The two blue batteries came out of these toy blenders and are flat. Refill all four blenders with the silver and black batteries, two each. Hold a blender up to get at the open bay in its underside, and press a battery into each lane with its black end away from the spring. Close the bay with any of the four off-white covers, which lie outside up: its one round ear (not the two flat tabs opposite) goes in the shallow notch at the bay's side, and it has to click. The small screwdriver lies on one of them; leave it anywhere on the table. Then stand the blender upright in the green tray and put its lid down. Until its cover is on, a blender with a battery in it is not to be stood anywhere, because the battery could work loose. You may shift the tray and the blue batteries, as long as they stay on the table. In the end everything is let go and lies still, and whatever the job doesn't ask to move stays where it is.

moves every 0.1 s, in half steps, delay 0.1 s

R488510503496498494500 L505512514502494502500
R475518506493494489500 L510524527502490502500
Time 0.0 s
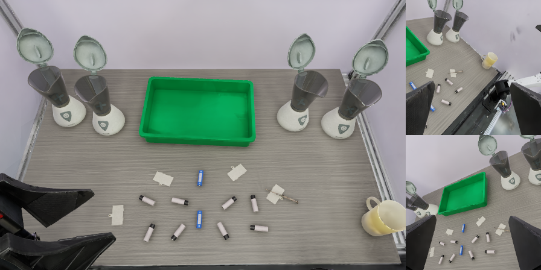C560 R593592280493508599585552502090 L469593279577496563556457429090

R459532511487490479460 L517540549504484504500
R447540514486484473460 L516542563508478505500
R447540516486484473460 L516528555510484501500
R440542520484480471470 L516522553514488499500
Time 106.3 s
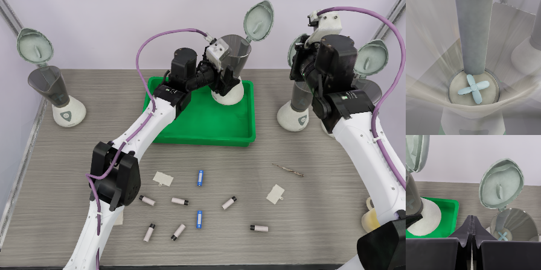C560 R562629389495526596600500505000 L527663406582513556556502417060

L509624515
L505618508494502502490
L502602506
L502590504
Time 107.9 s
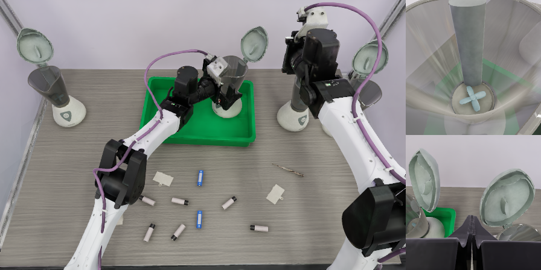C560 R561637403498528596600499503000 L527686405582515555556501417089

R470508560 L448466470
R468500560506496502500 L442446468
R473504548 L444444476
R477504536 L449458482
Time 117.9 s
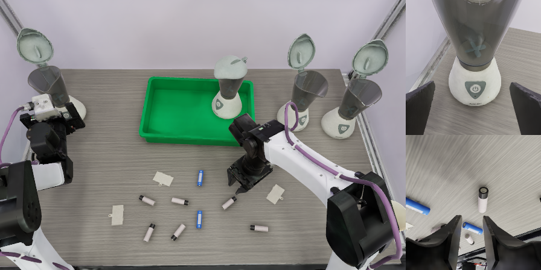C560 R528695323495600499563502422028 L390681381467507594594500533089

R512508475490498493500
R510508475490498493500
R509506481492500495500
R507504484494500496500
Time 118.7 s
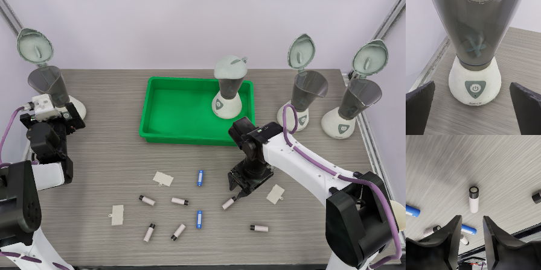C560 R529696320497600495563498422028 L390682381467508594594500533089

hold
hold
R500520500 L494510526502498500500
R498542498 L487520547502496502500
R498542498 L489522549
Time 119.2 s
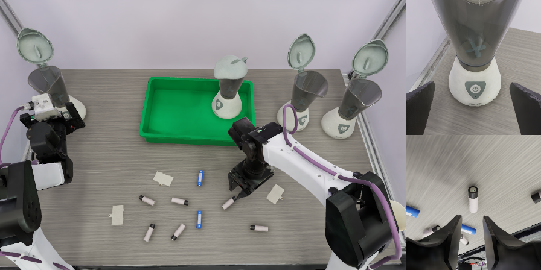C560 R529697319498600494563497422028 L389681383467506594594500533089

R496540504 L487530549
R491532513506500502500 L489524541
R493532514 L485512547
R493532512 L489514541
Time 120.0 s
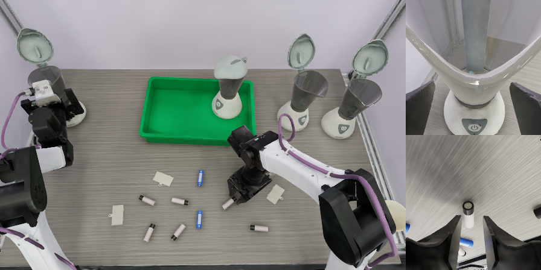C560 R529703319497600495563497422028 L385682395465505594594500535089

R498518506 L495526520
R498518506 L495528520
R498518506 L495528520
R498516506 L495526516
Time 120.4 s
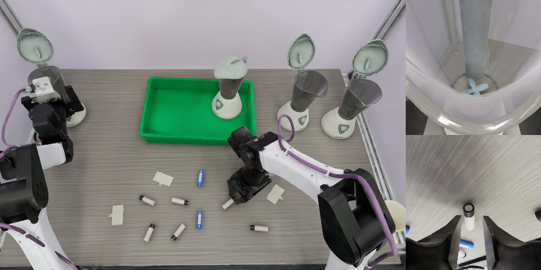C560 R529704319497600495563497422028 L385682398465505594594500535089

R498514506 L497524510
R498514506 L500526504
R500512506 L500524502
R500512506 L500522502
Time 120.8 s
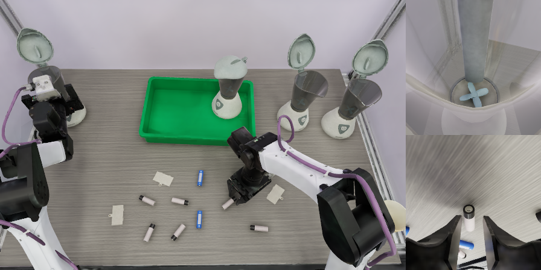C560 R529705319497600495563498422028 L384682399465505594594500535089

R500510504 L500522502
R500508504 L500520502
R500504502 L500514502
L500504502
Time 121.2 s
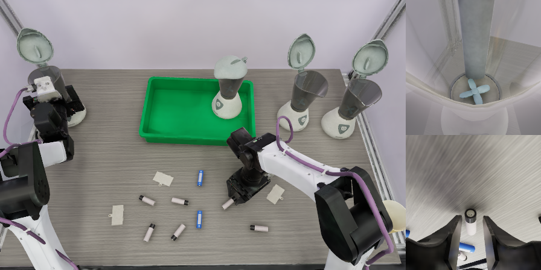C560 R528706319497600495563498422028 L384685399465507593594501535089

L502496502
L502494502
hold
hold
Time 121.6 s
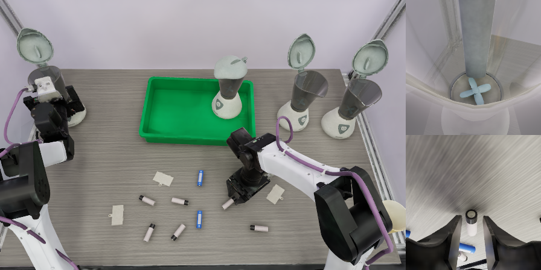C560 R528706319497600495563498422028 L384685399465507593594501535089

R502498500500500500472 L500498500500502500460
R502498500500500500472 L500498500502502500460
R502498500500500500482 L502498500500502500460
R502498500500500500488 L502498500502500498460
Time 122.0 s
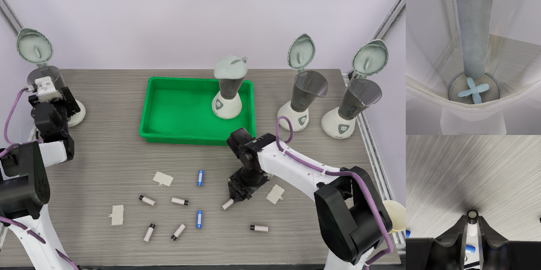C560 R528706319497600495563498422013 L384685399465507593594501535062

R502498502500500500487 L502498500502500498460
R500498502500500500487 L502498500502500498460
R500490502 L502486500
R500482502 L502474500
R500462502 L502450500
R500444504 L500426500
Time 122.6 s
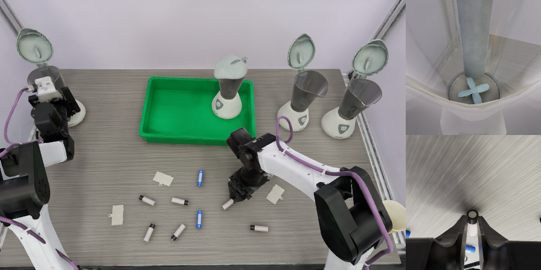C560 R529706319498600494563497422013 L384685399465508593594501535062

R498444506 L505420490498502496490
R495448512 L511414481496504494490
R495460508506500504490 L520414473495506486490
R495464508506500504490 L528416468492508477490
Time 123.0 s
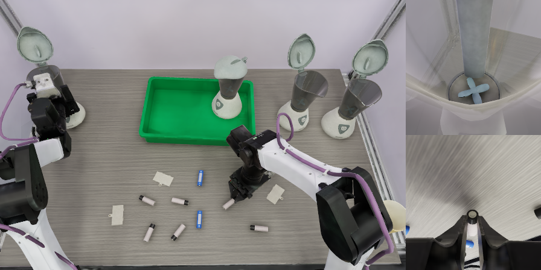C560 R529704318499600492563495423013 L385683397465517592594501535062

R495466512508500505490 L537428462488508469490
R495466512508500505490 L541444457482508465490
R493470512506500504490 L545456453481508463490
R495478510 L548460451479508460490
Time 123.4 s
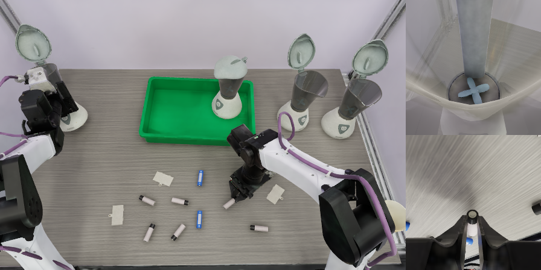C560 R529700319498600495563497422013 L390680390472533590594492533062

R498492504 L552456450481506459490
L556448448483504459490
R502504498 L562446446483502459490
R500504500 L568446443483502459490
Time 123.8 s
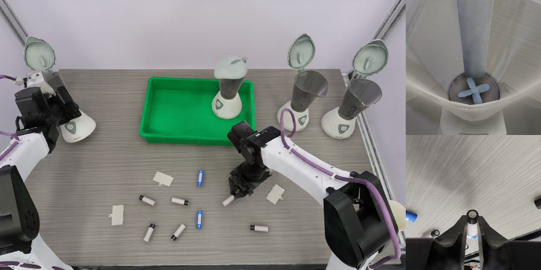C560 R528699320497600496563498422013 L397681382481552583592480534062

R500504500 L574452441481502457490
L581456438481500457490
L591460438479500456490
L597462437479500458490
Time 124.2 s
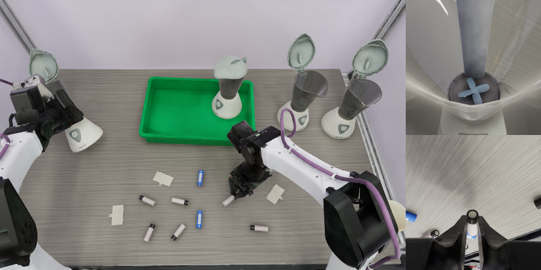C560 R528699320497600496563498422013 L405681372490566575587469539062

L577460455488500467490
R494486500504498498490 L575460453488500467490
R490468499506496498490 L576462451486498467490
R490464499508496499490 L565462458490498471490
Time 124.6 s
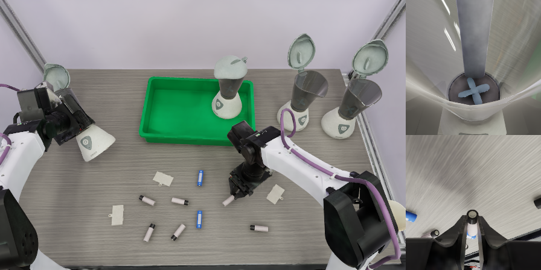C560 R528698320497600495563498422013 L415681365499575566582462544062

R482440497514492497490 L571460457488498471490
R476422492520490495490 L573460455488498469490
R474414492525490494490 L569460455488498471490
R473406488526490494490 L576458449488498469490
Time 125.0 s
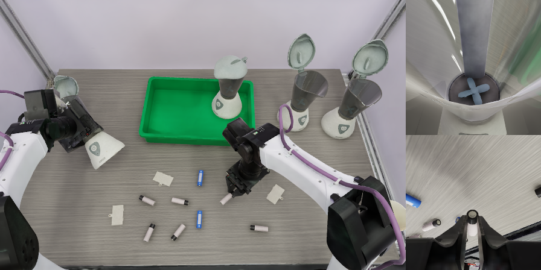C560 R524690319498600503567503426013 L423681358507581558577458549062

R479408482527492492490 L578458445486498467490
R485418483525492490490 L574458445486498469490
R485416479525494490490 L574460439482498467490
R488414477527494492490 L573462435480496467490
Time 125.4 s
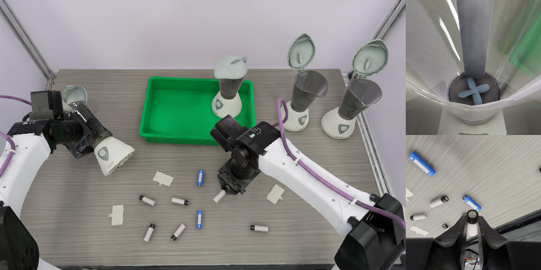C560 R519677317499599514572510432013 L431679352515584552571454553062

R490418477525494492490 L569464435480496467490
R492414471527494492490 L571460433478496466490
R492412471528494494490 L571458427478498464490
R494420474528496494490 L569460429478498464490
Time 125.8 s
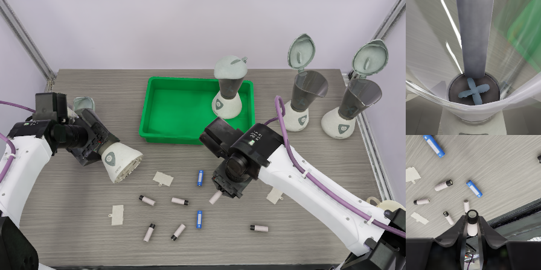C560 R516665312500597524576515437013 L439676345524587544565452559062

R492418471530496496490 L569456425476498464490
R492414473530496496490 L570454419475496462490
R492422477530496498490 L566458420474496464490
R490418477532496502490 L566454416471496462490
